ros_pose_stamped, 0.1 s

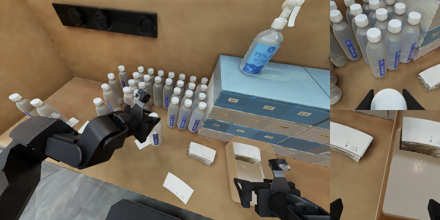R 489 -314 146, 56 14 -82, 25 -97 0, 94. L 575 37 243, 76 -41 -51, -47 -88 0, 31. Base. Camera 363 -51 571, 61 15 -78, 27 -96 3
right_pose: {position: {x: 0.4891, y: -0.3136, z: 0.1460}, orientation: {x: -0.946, y: -0.122, z: -0.299, w: 0.037}}
right_gripper: {position: 0.0944}
left_pose: {position: {x: 0.5748, y: 0.0375, z: 0.2434}, orientation: {x: 0.842, y: -0.212, z: 0.481, w: 0.120}}
left_gripper: {position: 0.0308}
base: {forward: 0.0000, left: 0.0000, turn_left: 0.000}

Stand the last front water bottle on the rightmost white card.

right_pose: {position: {x: 0.4891, y: -0.3136, z: 0.1461}, orientation: {x: -0.945, y: -0.122, z: -0.300, w: 0.037}}
right_gripper: {position: 0.0946}
left_pose: {position: {x: 0.5599, y: 0.0614, z: 0.2416}, orientation: {x: 0.843, y: -0.214, z: 0.478, w: 0.125}}
left_gripper: {position: 0.0120}
